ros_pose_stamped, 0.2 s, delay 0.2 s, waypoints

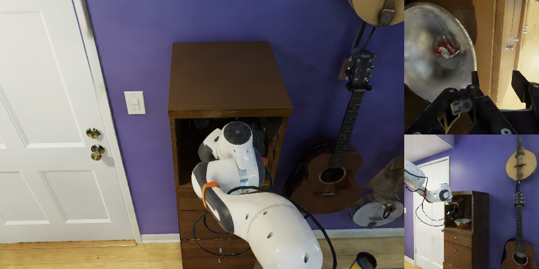R 542 -63 338, 41 2 -91, -91 -6 -41, 45. Camera -207 2 1199, 74 2 -68, 3 -100 0
pose: {position: {x: 0.5419, y: -0.0628, z: 0.3379}, orientation: {x: -0.713, y: 0.669, z: -0.147, w: 0.151}}
gripper: {position: 0.0448}

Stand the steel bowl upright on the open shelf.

pose: {position: {x: 0.4915, y: -0.0635, z: 0.3564}, orientation: {x: -0.705, y: 0.672, z: -0.153, w: 0.165}}
gripper: {position: 0.0450}
